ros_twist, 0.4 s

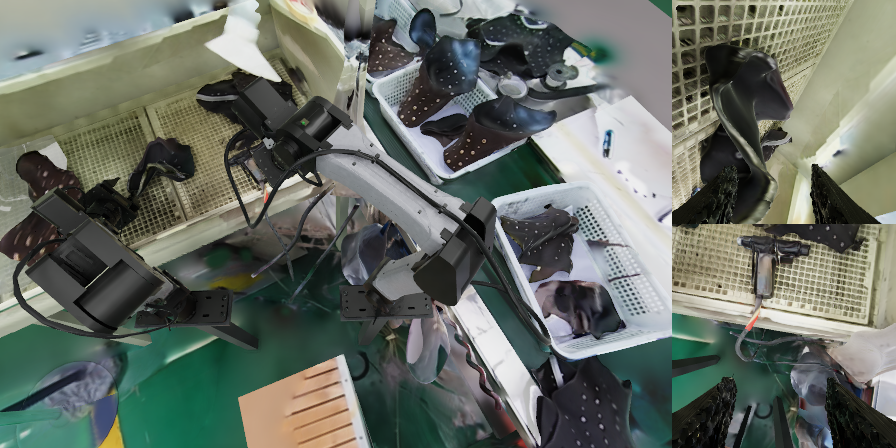R 225 -21 311, 46 23 -86, 54 -84 7, 55. L 270 378 160, 88 6 -47, 37 53 76, 44. Camera -174 -110 880, 42 -1 -91, -4 -100 0

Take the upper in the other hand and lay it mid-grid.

right_twist: {linear: {x: 0.000, y: 0.000, z: -0.001}, angular: {x: 0.00, y: 0.00, z: 0.00}}
right_gripper: {position: 0.056}
left_twist: {linear: {x: -0.023, y: 0.000, z: 0.120}, angular: {x: 0.01, y: 0.00, z: 0.00}}
left_gripper: {position: 0.045}
